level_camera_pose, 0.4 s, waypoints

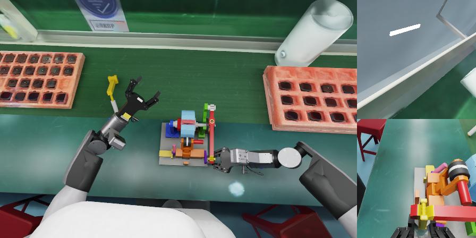R 121 712 85, -83 55 4, 4 -1 100, 20. L -100 549 301, 68 -40 62, 70 62 -36, 70. Camera 841, 0 94 33, 100 0 0
R530678271417555504504499600020 L475637325568460562570562464070

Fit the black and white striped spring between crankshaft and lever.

R530679272417555504504499600004
